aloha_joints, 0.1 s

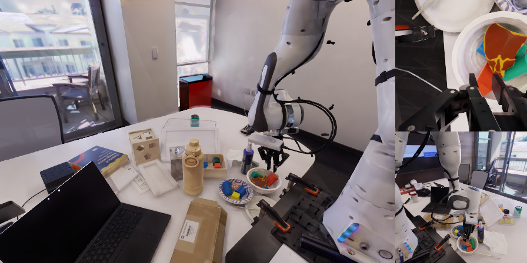R joints -2 26 -18 -152 21 167 50, 312 -165 126, -17 2 -98, 98 -1 -17, 24. Camera 44 530 667, 65 -60 -48, -67 -74 1
[-0.041, 0.462, -0.309, -2.649, 0.362, 2.906, 0.880, 0.28]

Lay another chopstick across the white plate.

[-0.178, 0.465, -0.282, -2.586, 0.287, 2.892, 0.618, 0.27]
